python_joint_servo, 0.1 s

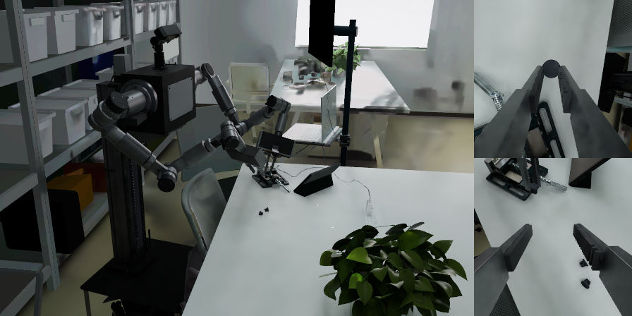R joints 132 -111 -98 -79 21 98 -44, 408 45 149, 21 60 -77, 94 -34 -1, 44. L joints -121 -92 115 -94 -41 114 23, 413 173 96, -13 -43 -89, -90 -33 29, 16. Camera 940 -1679 870, -32 88 -34, 94 34 0
right.servo_j([2.300, -1.930, -1.717, -1.387, 0.372, 1.715, -0.767])
right.gripper.move(0.044)
left.servo_j([-2.111, -1.610, 2.002, -1.644, -0.721, 1.985, 0.401])
left.gripper.move(0.016)

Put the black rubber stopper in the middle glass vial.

left.servo_j([-2.087, -1.596, 2.016, -1.712, -0.655, 2.032, 0.191])
left.gripper.move(0.000)
